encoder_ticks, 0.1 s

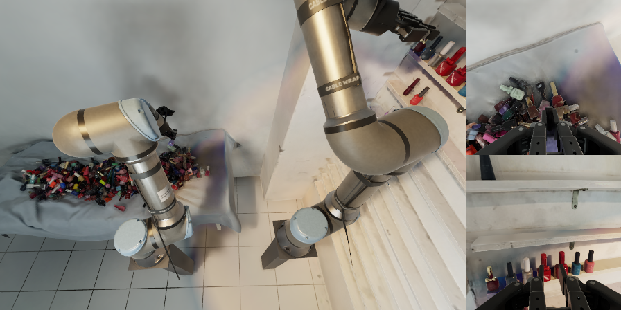R joints -70 -95 -46 -202 36 166, 326 -562 898, -25 -95 -18, -97 26 0, 24. L joints -74 -111 -117 -35 75 33, 584 271 236, 19 -21 -96, -32 -94 14, 11. Camera -188 -29 1145, 57 -4 -82, -6 -100 0
1253,969,1521,-245,2462,3934,24,1209,787,721,1647,2901,2425,11

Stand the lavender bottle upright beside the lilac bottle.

1253,969,1521,-245,2462,3934,24,1158,885,626,1715,2794,2417,0
